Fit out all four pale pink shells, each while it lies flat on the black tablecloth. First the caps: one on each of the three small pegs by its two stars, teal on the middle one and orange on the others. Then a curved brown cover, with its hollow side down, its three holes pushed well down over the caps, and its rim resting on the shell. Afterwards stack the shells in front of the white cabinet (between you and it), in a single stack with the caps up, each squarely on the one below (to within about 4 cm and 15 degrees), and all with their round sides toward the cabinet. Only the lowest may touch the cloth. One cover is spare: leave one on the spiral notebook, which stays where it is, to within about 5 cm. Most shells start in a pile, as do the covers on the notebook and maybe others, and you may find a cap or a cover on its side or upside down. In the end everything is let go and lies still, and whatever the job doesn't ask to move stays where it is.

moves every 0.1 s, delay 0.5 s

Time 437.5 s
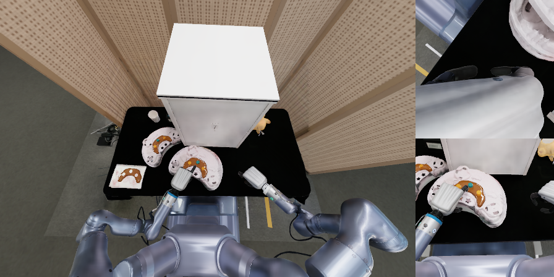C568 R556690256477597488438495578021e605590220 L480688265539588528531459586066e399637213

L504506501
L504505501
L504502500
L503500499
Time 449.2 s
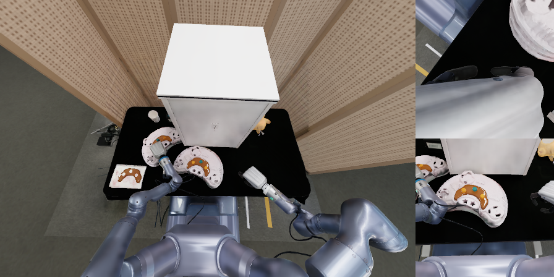C568 R556690256477597488438495578021e605590220 L423714312503593537435474571063e431642229

L501504497
L500504497
L500504497
L500504497
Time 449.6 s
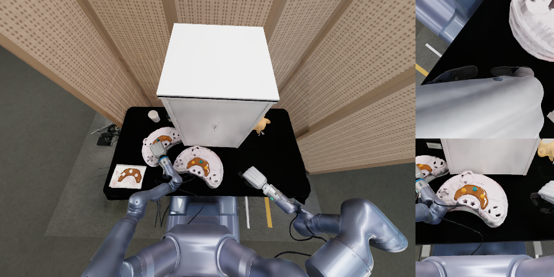C568 R556690256477597488438495578020e605590220 L423714312504593537435474571063e431642229

L500504497
L500504497
L501504497
L501504497
L500504497
L500504497
L501501499
L502499500500500500490
L501500500500501500490
L500500500500503500490
L499500500500505500490
L498500500500507500490
L497500500500508500490e481493504
L496500500500509501490e481491504
L495501499499509501490
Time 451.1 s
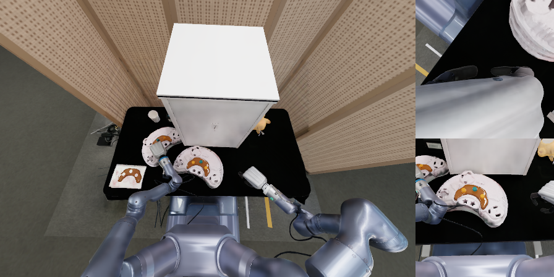C568 R556690256477597488438495578020e605590220 L423714312504593537435474572063e430641229

L494501499499509501490
L494501499499510501490
L494501498500510501490
L493502498499509501460
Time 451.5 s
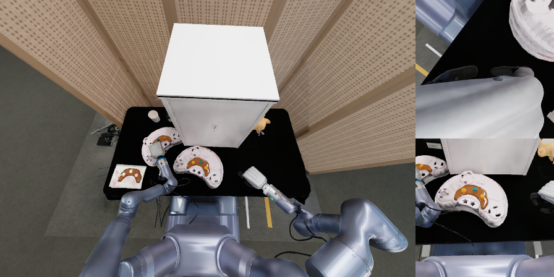C568 R556690256477597488438495578020e605590220 L422713312508593537442474577063e423640229

L492502498499508501460
L491502498499507501460
L491503497499506501460
L493503498499503501460
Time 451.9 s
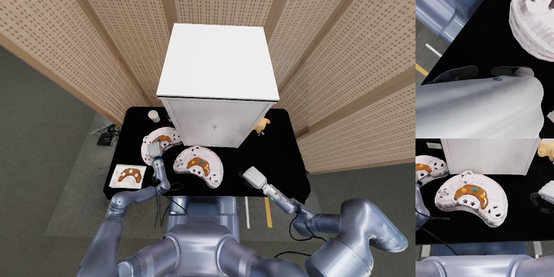C568 R556690256477597488438495578020e605590220 L421713312513592536453474584057e415637229

L494503498499500502462
L494503498499499502462
L494503498499499501463
L493503499
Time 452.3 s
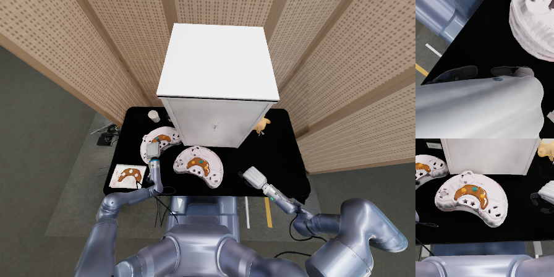C568 R556690256477597488438495578020e605590220 L420713312517592535462474589045e410635228

L493503499
L494503499
L494503499
L493503499
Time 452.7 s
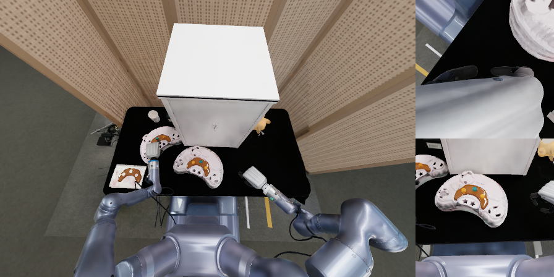C568 R556690256477597488438495578020e605590220 L419713311518592534464473590042e409634228

L493503499
L493503499
L494503499
L494503499
L496499499498499501540
L499496499498499501540
L499494500500499500533
L499490503501500500513
L498483503501501501506
L498477503502502501500
L497480496500505501500
L497486487498507501500
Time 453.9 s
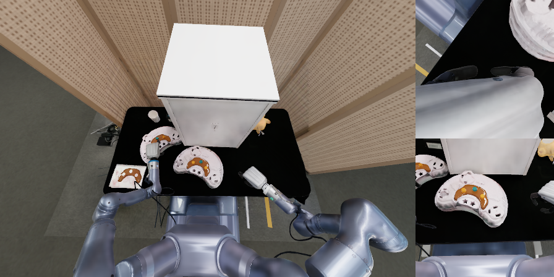C568 R556690256477597488438495578020e605590220 L419713310517593532463476590070e408633229

L495494476496508502500
L495497470495508501500
L494498471495507501500
L494501472495507502500
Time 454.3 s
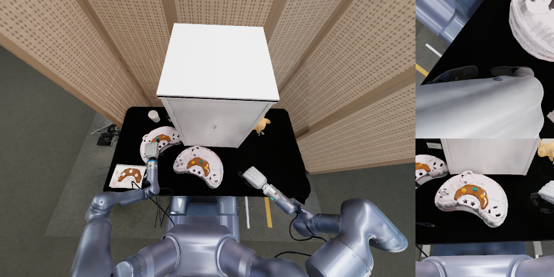C568 R556690256477597488438495578020e605590220 L420709309518594530466477591077e403629229

L495505471494507501500
L494506472493506501500
L493506477494505502500
L494507483495504502500
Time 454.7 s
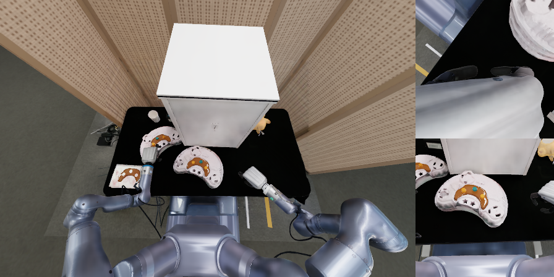C568 R556690256477597488438495578020e605590220 L419708298521596520476485596077e395622227

L495507487496503502500
L496504490497502502500
L496502494
L496503499500501501500
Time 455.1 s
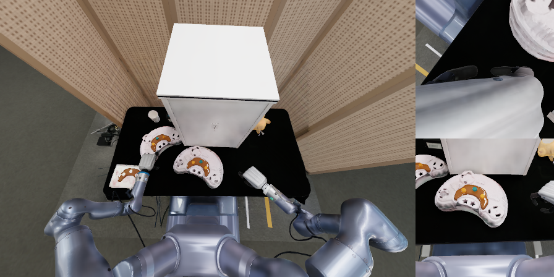C568 R556690256477597488438495578020e605590220 L417711285521598508484495599077e390617225

L496504501
L498504502
L498504502500501501500
L498504502
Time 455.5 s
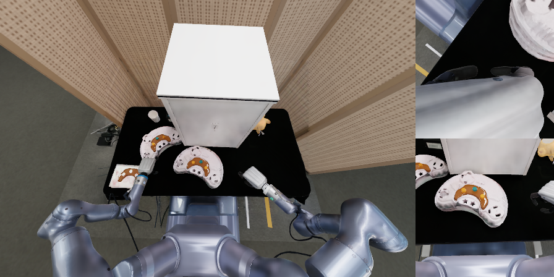C568 R556690256477597488438495578020e605590220 L415715278519598500487502599077e389616224

L498504502
L499502503
L499499503
L500497503
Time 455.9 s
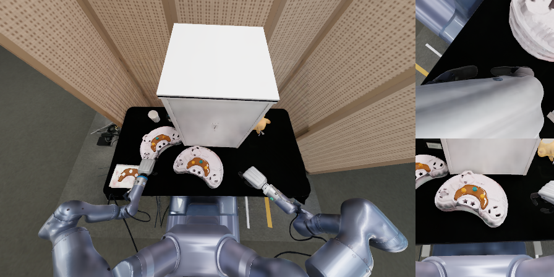C568 R556690256477597488438495578020e605590220 L414717277518598499488503599077e389617223

L500497503
L500497503
L500497504
L499498503
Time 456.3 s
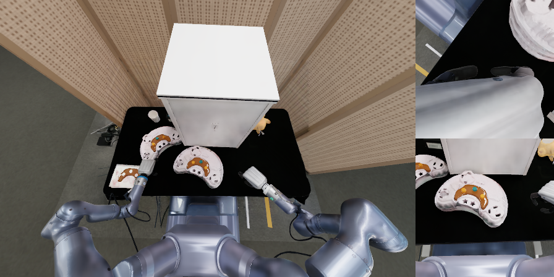C568 R556690256477597488438495578020e605590220 L413719277518598498488504599077e389618223

L499498502
L500499502
hold
hold
L495501501
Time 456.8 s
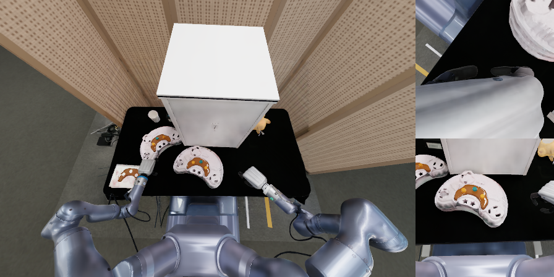C568 R556690256477597488438495578020e605590220 L413719277518598499488503599077e389618223

L491503502500501500500
L489502501
L491501499
L492500499
L492500499
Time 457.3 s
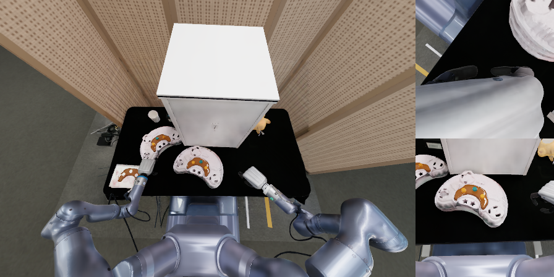C568 R556690256477597488438495578020e605590220 L413719278518598500488503599077e389618223

L491500500
L489500500
L487500500
L486500499
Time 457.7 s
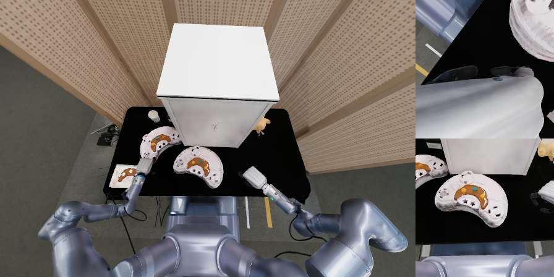C568 R556690256477597488438495578020e605590220 L409719279518598500489502599077e388617223

L485501499
L484501499
L484501498
L484501498
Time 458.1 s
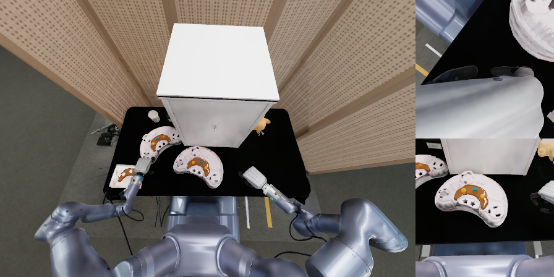C568 R556690256477597488438495578020e605590220 L407718279518598500490502599077e387616222

L486502498
L486502498
L486502497
L485502498
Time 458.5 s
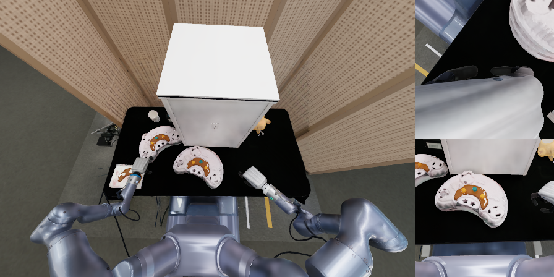C568 R556690256477597488438495578020e605590220 L404718280518598500490502599077e386615222

L486502498
L487502497
L495496496
L502490496
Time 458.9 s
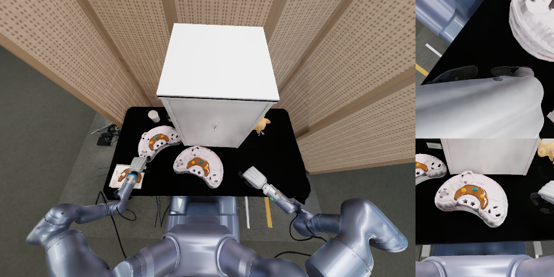C568 R556690256477597488438495578020e605590220 L400717281519598500490502599077e386614221

L512478503503498499500
L516468510507496498500
L510479508505497498500
L502493504
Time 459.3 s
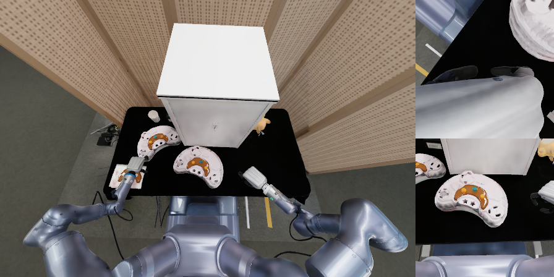C568 R556690256477597488438495578020e605590220 L396717280518598500490502599077e385612221

hold
hold
hold
L502501510503499500500
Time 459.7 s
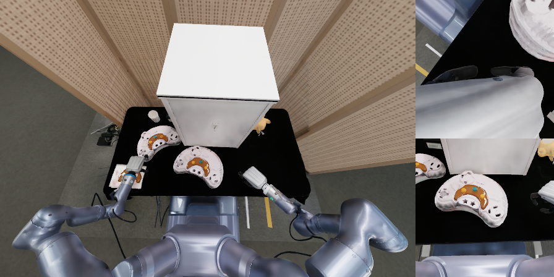C568 R556690256477597488438495578020e605590220 L401709281519598504487498599077e384608221

L504501519507498501500
L509501528510497501500
L511501532510496500500
L512501532510495500500
L512500532510493500500
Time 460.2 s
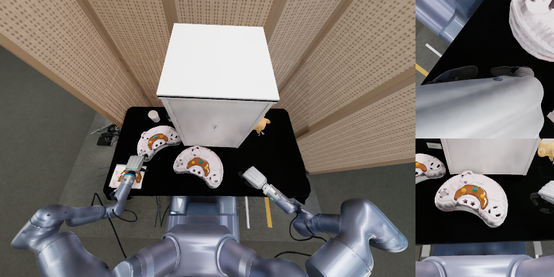C568 R556690256477597488438495578020e605590220 L401708282519598506486497599077e384609221

L514501533510492500500
L512500527509493500500
L512501522507491499500
L510502521505490500500
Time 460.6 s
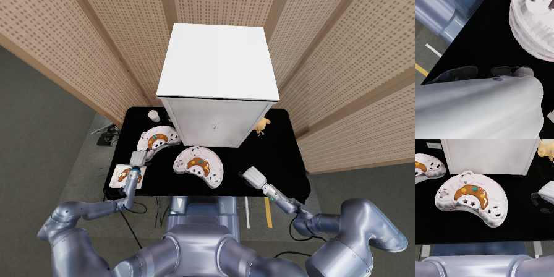C568 R556690256477597488438495578020e605590220 L403708294517597520481483597077e389618223

L512502518504491499500
L508501511503494499500
L506503509502494499500
L504505509501493500500
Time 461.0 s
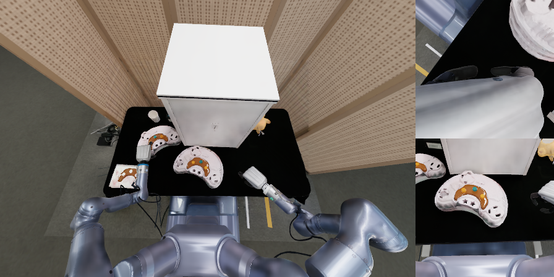C568 R556690256477597488438495578020e605590220 L408708306513593534471471591077e399628225

L506506507500494499500
L505505505500495499500
L503503504500496500500
L504506502
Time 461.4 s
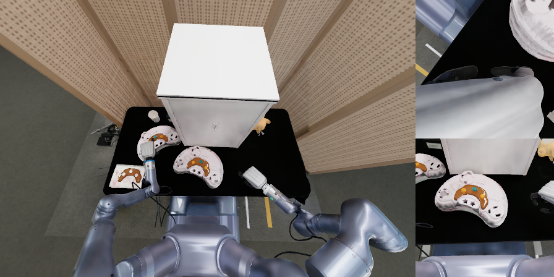C568 R556690256477597488438495578020e605590220 L411708313509591540461466585077e408635227

L503508501499499499500
L502508500
L501505500
L501502500
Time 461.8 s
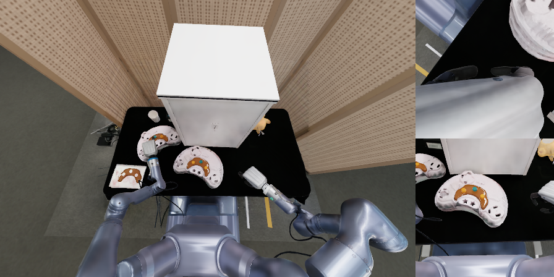C568 R556690256477597488438495578020e605590220 L412710316506591542453465581077e415638228

hold
hold
hold
hold
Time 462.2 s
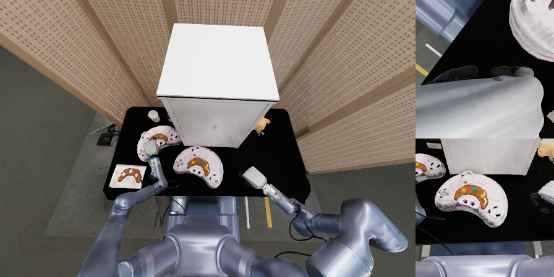C568 R556690256477597488438495578020e605590220 L412712316506591541452466581077e418639228

L501504499
L501506498500499500500
L502507498
L502506499
L501505499
L501504500
L501504500
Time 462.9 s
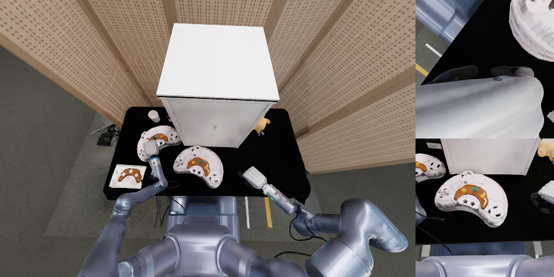C568 R556690256477597488438495578020e605590220 L412713316505591541452466581077e420640227

L501504500
L501504500
L501504499
L501504499
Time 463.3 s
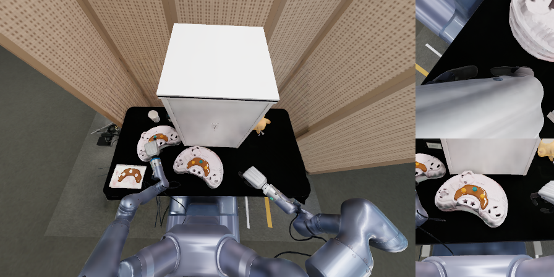C568 R556690256477597488438495578020e605590220 L413715316505591542451466580077e423642226

L501503499
L501503498
L501503498
L501504498
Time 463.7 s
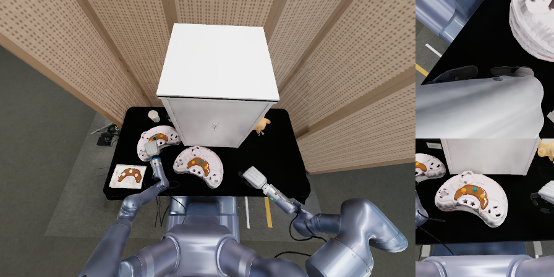C568 R556690256477597488438495578020e605590220 L412715316505590542451465580078e424643226

L501503499
L501503499
L501503498
L501503498
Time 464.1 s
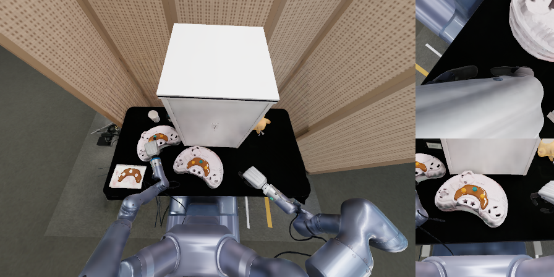C568 R556690256477597488438495578020e605590220 L412715316505591542451465580078e424643226

L501503499
L501503499
L501503498499500500460
L501503499499500500460
L502504498499500499460
L502504498499500499460
L502504498499500499460
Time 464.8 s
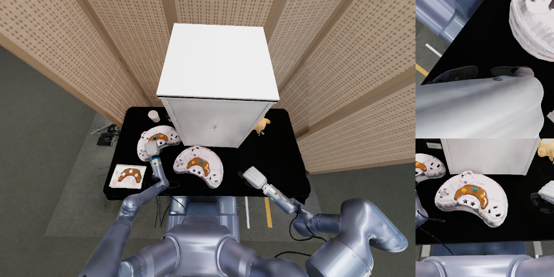C568 R556690256477597488438495578020e605590220 L412715316505590542451465580078e424643226

L502504498
L502504498
L502504498
L502504498
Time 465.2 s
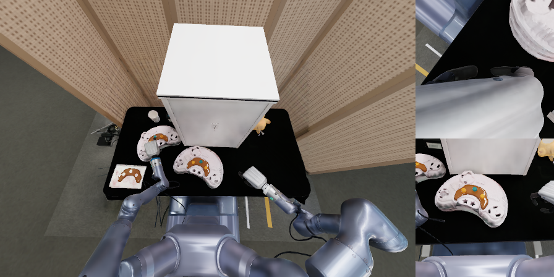C568 R556690256477597488438495578020e605590220 L412715317504590542452465580067e424643226

L502504498
L502504498
L502504498
L502504498
L502504498
L502504498
L502504498
L502504498
L502504498
L501502499
L501501500
L501500500
L501499499
L501498499
L501497500
L500495500
L499494501
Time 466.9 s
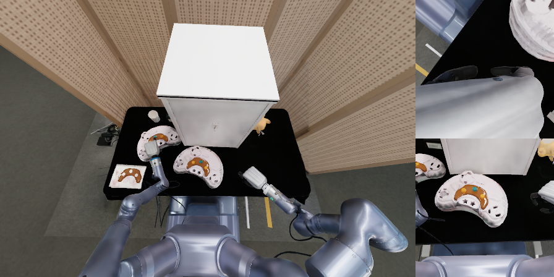C568 R556690256477597488438495578020e605590220 L412715317505591542451465580067e424642226

L498492501
L497490501
L495491502
L493493503
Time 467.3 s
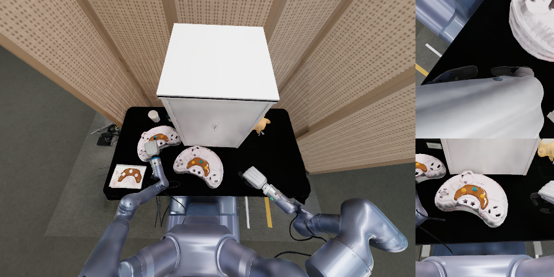C568 R556690256477597488438495578020e605590220 L413715316506591541451467581067e422641227

L494494502
L495495502
L496495502
L496494502
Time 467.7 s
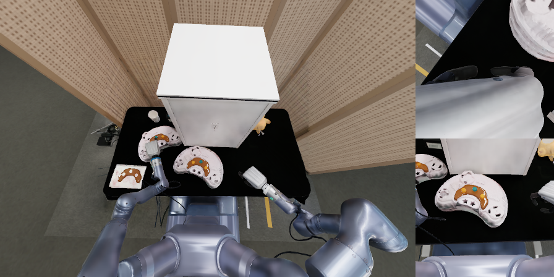C568 R556690256477597488438495578020e605590220 L414714316507592540452468582067e420640228

L497496502
L498497501
hold
hold
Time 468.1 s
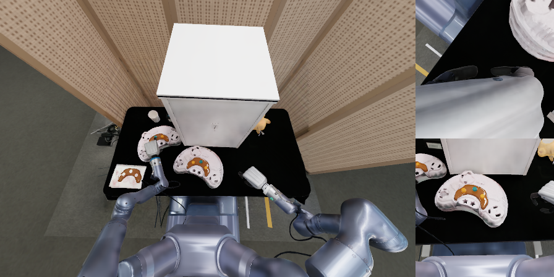C568 R556690256477597488438495578020e605590220 L413714316506591540451468581067e420640228

hold
hold
hold
hold
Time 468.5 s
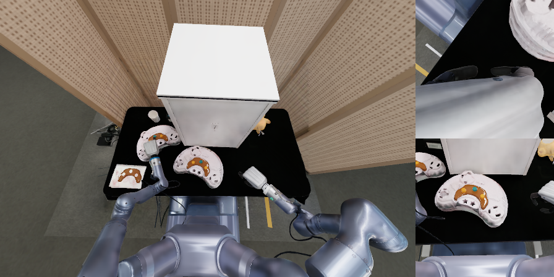C568 R556690256477597488438495578020e605590220 L413713316506591541451466581067e419640228

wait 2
L500499499
L499498498
L497496496500501500490
L495495494500502500490
L493493492500503501490
L493492490
L493492490500502500490
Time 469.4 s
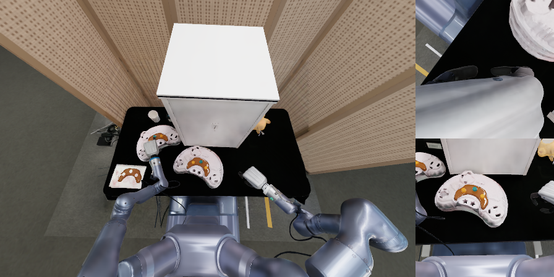C568 R556690256477597488438495578020e605590220 L413712316505591541451466581067e418639228

L493492491500502500490
L495495495
L498499499
hold
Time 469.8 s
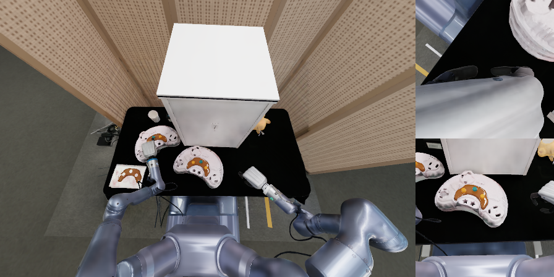C568 R556690256477597488438495578020e605590220 L411710313506591541454466582067e413637227

hold
L502501499
L502501499
hold
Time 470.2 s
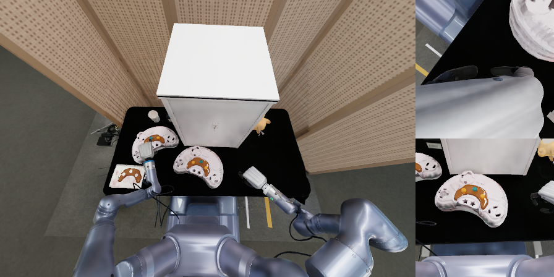C568 R556690256477597488438495578020e605590220 L408707311507591541455466583066e408635227

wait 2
L499497498
L498494497500502500490
L492485494502503501490
L488479491503504501490
L486471485503506502490
L486466480503508502490
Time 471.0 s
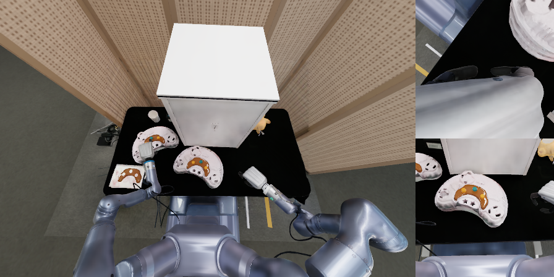C568 R556690256477597488438495578020e605590220 L409707310507591541456466583066e407634227

L489467475504510502490
L492470472504510502490
L499473470502511501490
L503474471501512501490
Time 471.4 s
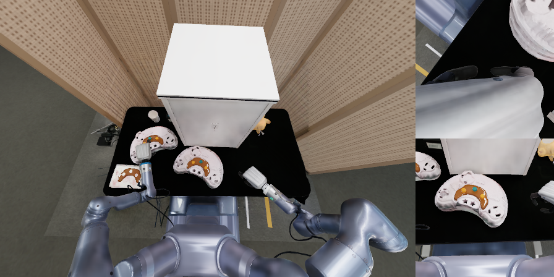C568 R556690256477597488438495578020e605590220 L407701307510590542461465585066e400630225

L506479471501512501490
L508482470501512500490
L505490482500507500490
L508493483500507501490
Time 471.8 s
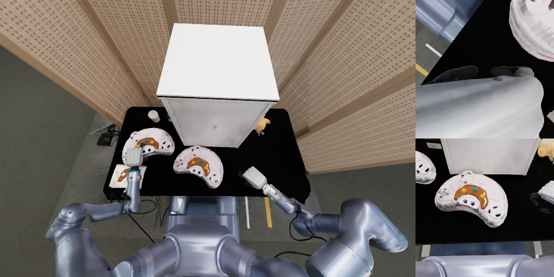C568 R556690256477597488438495578020e605590220 L405689296515589544474461588066e388619220

L517492476500510500490
L523493474500511500490
L524494476501510500490
L515496486501506500490
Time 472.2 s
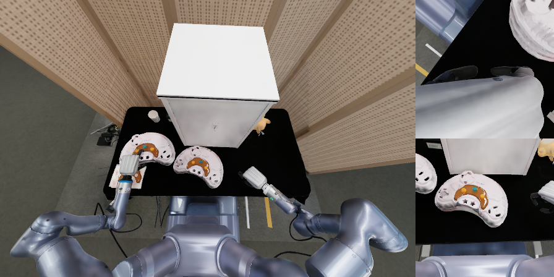C568 R556690256477597488438495578020e605590220 L408681285522588541489460591066e382611216

L517498488500505499490
L525498484500507500490
L519499488500506499490
L519499490500505499490
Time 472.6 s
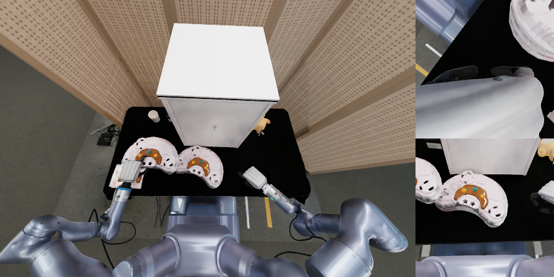C568 R556690256477597488438495578020e605590220 L415679275526589538502460592066e380609214

L525499487501506500490
L522499489500505498490
L522499492500505499490
L529499492500506500490
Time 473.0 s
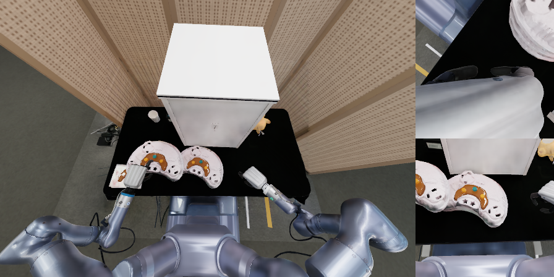C568 R556690256477597488438495578020e605590220 L423678269530589535511460591066e380610214

L525498494500505499490
L525499496500504499490
L531500496500505500490
L527499497500504498490
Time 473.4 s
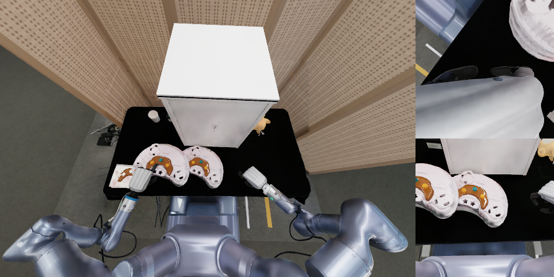C568 R556690256477597488438495578020e605590220 L431678265532589533518460590066e381612214

L526499498500504499490e504508501
L532499498500504500490e507511503
L527499498499503498490
L527499500500503498490
